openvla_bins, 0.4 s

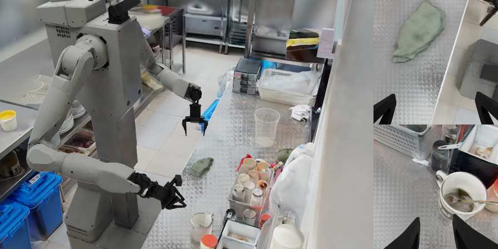R -17 323 1563, 79 42 45, 17 55 -82, 36. L 44 49 1990, -1 99 16, -100 -2 4, 90. Camera 1302, 0 -83 -56

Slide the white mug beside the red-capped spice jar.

127 129 130 128 128 128 103 128 128 127 128 128 128 255
